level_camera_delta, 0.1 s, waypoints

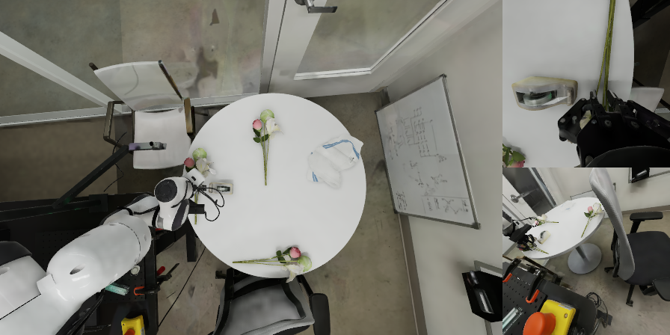R -262 942 -29, 0 100 1, -100 0 2, 32. Camera 961, 0 100 7, 100 0 0

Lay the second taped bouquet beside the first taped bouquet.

R500450500499500498469
